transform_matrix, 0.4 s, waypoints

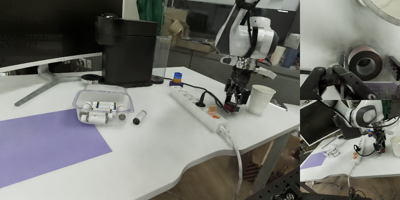R 483 -414 16, -2 -1 -100, -91 42 1, 73. Camera 54 282 335, 76 -50 -42, -50 -86 12
matrix: -0.424 -0.906 -0.019 0.483 -0.906 0.424 -0.012 -0.414 0.018 0.012 -1.000 0.016; gripper: 0.073

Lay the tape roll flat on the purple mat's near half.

matrix: -0.428 -0.904 -0.003 0.486 -0.904 0.428 0.000 -0.412 0.001 0.003 -1.000 0.016
